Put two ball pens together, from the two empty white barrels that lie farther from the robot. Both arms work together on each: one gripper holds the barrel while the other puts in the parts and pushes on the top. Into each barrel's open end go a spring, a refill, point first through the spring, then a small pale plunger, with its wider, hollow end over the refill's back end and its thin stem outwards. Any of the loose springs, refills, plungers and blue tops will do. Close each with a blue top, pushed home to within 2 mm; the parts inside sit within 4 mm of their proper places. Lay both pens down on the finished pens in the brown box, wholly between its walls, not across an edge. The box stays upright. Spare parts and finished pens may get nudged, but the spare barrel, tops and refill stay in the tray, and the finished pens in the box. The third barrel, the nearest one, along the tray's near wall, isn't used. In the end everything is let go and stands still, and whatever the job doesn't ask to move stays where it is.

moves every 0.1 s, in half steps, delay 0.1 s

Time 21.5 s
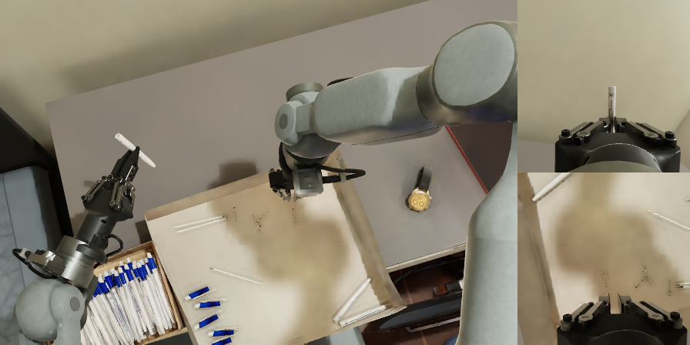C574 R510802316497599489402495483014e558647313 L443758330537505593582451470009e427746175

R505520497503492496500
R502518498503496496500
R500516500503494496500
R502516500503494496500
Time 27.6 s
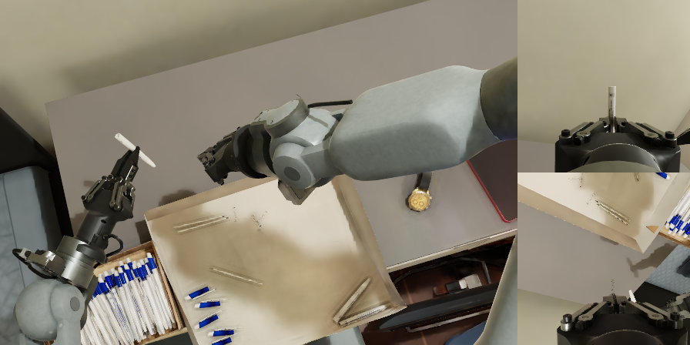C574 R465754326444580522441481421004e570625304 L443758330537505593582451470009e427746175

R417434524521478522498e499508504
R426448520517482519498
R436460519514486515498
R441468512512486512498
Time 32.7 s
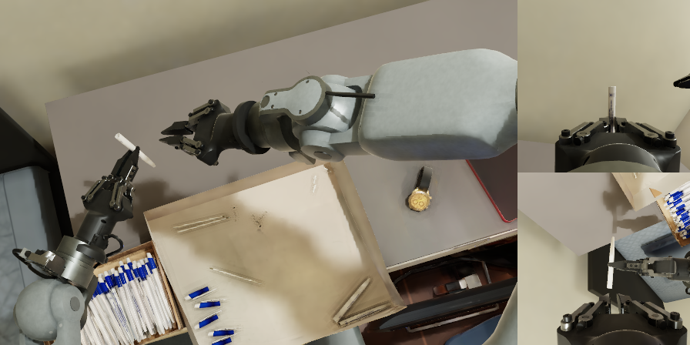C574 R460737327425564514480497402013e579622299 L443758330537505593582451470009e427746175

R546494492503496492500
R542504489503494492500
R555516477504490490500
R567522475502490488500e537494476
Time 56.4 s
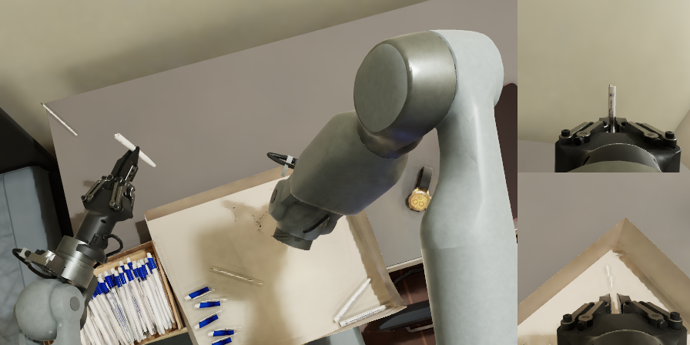C574 R519807322511595528594500465012e538647313 L443758330537505593582451470009e427746175

hold
hold
R506510513
R508518522500496498500
R508520524e482510499
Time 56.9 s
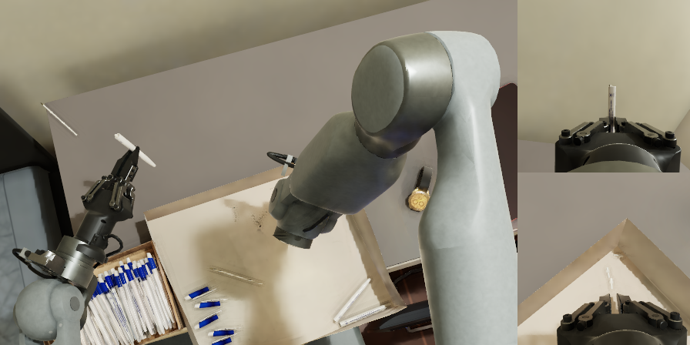C574 R520809324511595528594500466012e537648313 L443758330537505593582451470009e427746175

R507516517e480506499
R504510511500498500500
R503510505
R502514500
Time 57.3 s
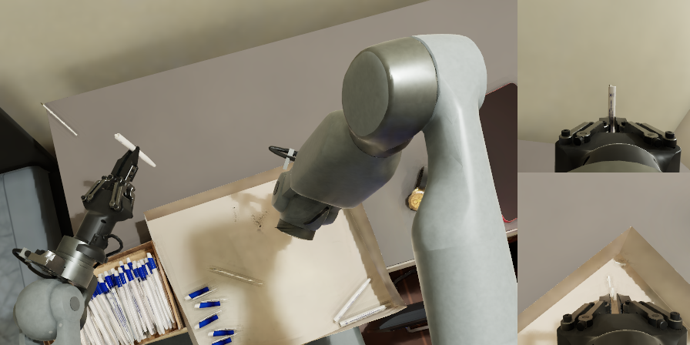C574 R521811326510595528594499467012e535650313 L443758330537505593582451470009e427746175

R500516498
R500514498
R500512500
R500510500
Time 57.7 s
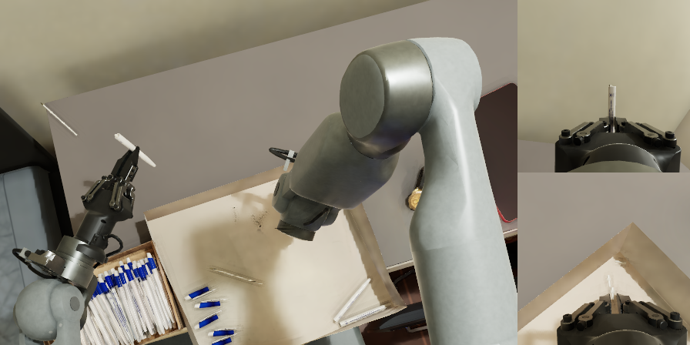C574 R521814326511595528594499467012e535652313 L443758330537505593582451470009e427746175

R500508500
R500504500
hold
R502504500502498500488
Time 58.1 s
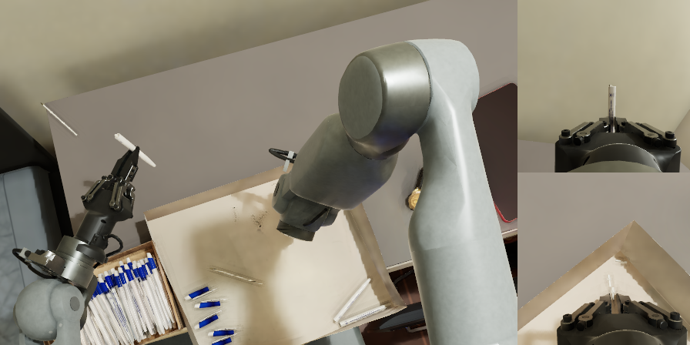C574 R521814326511595528594499467011e534653313 L443758330537505593582451470009e427746175

R502504500502498500488
R502502498500500500495e490500498
Re490498498
hold
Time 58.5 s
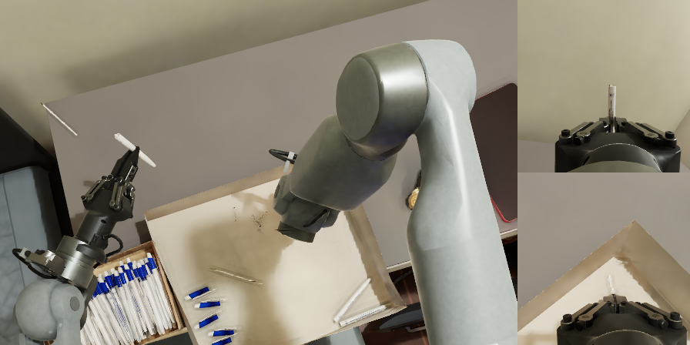C574 R520815326510595529594500467003e534653313 L443758330537505593582451470009e427746175

hold
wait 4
R498472500500502500498
R494442499498504502498
R479424506496514513498
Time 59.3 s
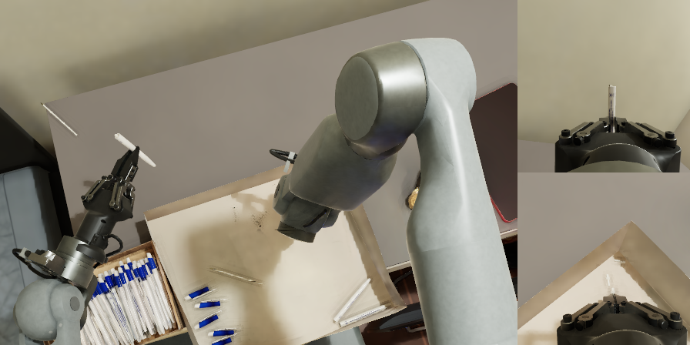C574 R521810325511596527594499466003e536648312 L443758330537505593582451470009e427746175

R468420511496524524498
R463422512496528526498
R458426509493528527498
R451428512491530527498
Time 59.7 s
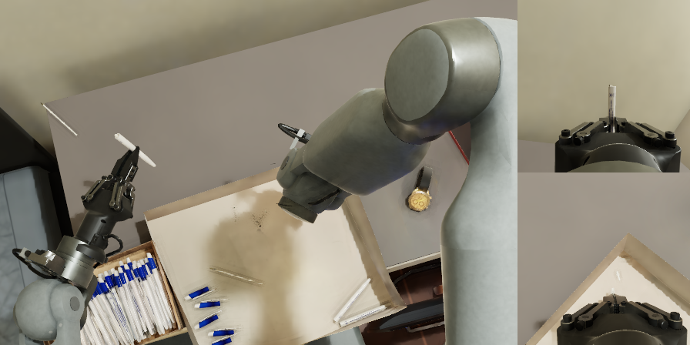C574 R514796326499598521586512450003e548636310 L443758330537505593582451470009e427746175

R451428512492530525498
R445430513494528525498
R443434510492528525498
R441436510490530523498
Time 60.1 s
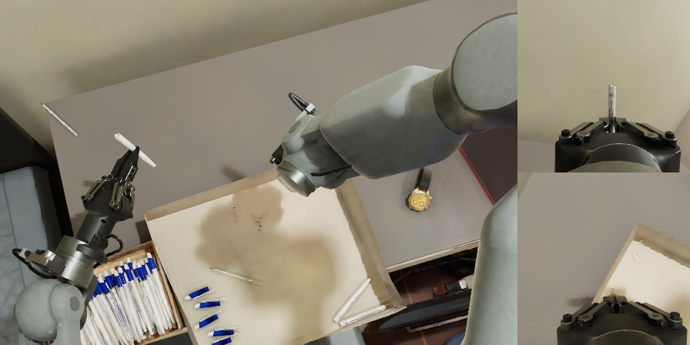C574 R504783327486598516570521432003e561630308 L443758330537505593582451470009e427746175

R439436514492530523498
R438436516492530523498
R439438514492530523498
R436440515492530523498
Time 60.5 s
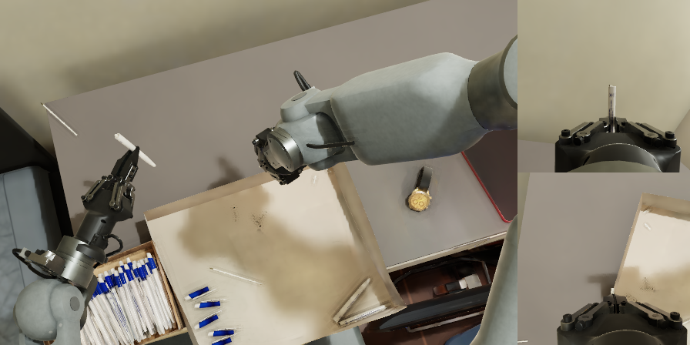C574 R492772328474596512550524417003e570629306 L443758330537505593582451470009e427746175

R434442515490528523498
R434442515490528523498
R433442515490530523498
R431446510488528522498e506504499
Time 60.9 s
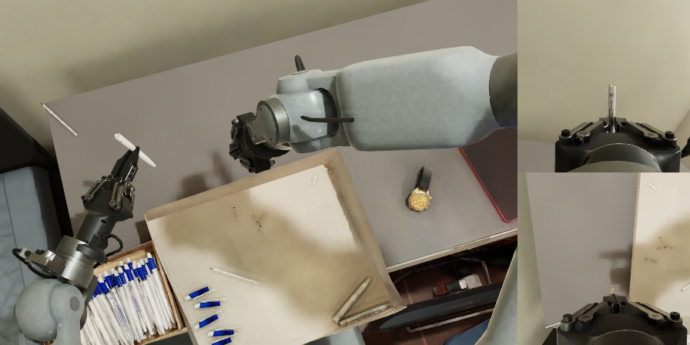C574 R478760330461592511527523406003e575630305 L443758330537505593582451470009e427746175

R431448510486528520498e500504502
R429448512486528520498
R425448511488528520498
R431458510487526518498
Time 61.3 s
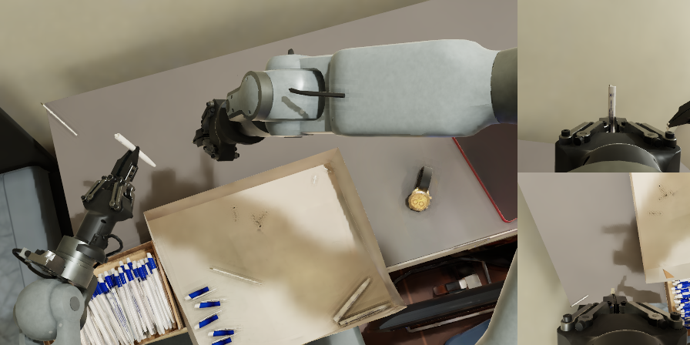C574 R464750331450586512503515401003e576632306 L443758330537505593582451470009e427746175

R434462507487522518498
R452472506492516513498
R451476504492516513498e481502507
R438472506487518514498e474504510
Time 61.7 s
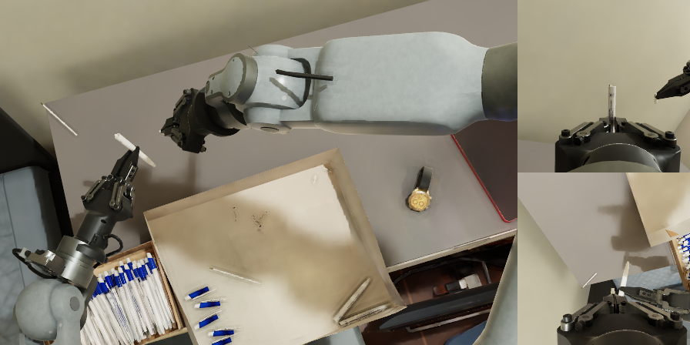C574 R453744333443581512487506401003e574635307 L443758330537505593582451470009e427746175

R447476503490514510498
R451486504492514511498
R451496502492514511498
R455498500492510511498
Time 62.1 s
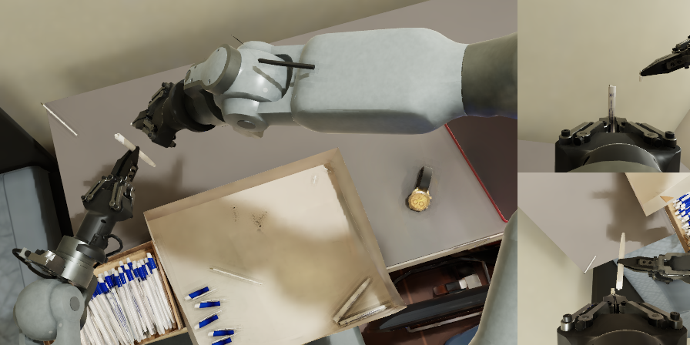C574 R442741334437577514476497403003e570637309 L443758330537505593582451470009e427746175

R464498498492508509498
R478498500495506503498
R484506499498502502498
R488512500500502502498
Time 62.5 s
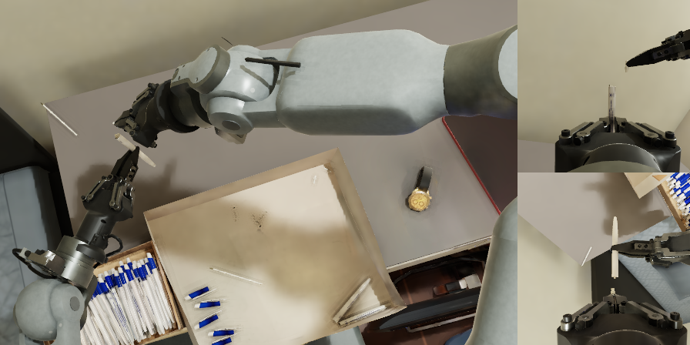C574 R437740334435574513472493404003e567640310 L443758330537505593582451470009e427746175

R490516498498504502498
R490514496
R488510498500502502498
R488510498499502504498
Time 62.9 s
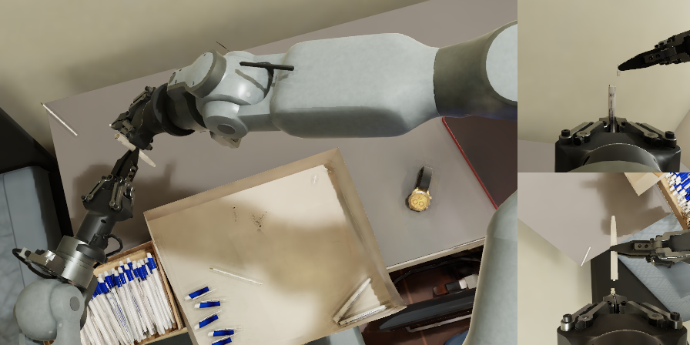C574 R435743334434574514470492405003e565642311 L443758330537505593582451470009e427746175

R492510497
R496506499
hold
hold
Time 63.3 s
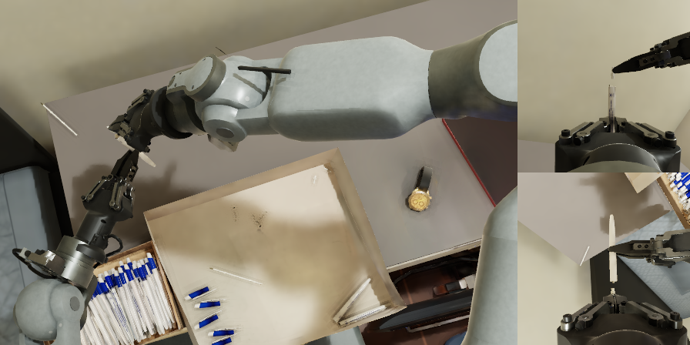C574 R434745334433573514469491405003e565644312 L443758330537505593582451470009e427746175

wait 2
R500504498
R500512498
R500512498
R502508498
hold
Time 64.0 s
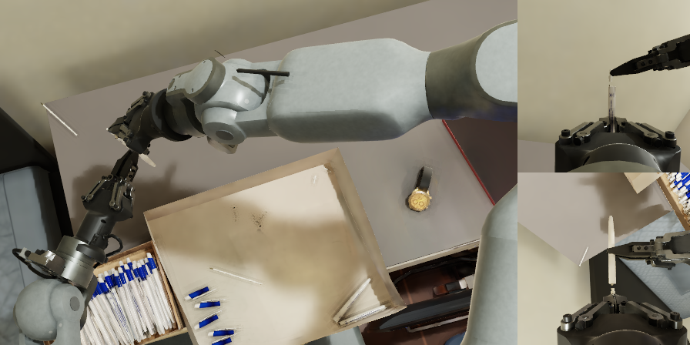C574 R434746333433573514470491405003e564645312 L443758330537505593582451470009e427746175

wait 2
R504504503
R504504503
R504506501
R504506499498500498498
R504506499
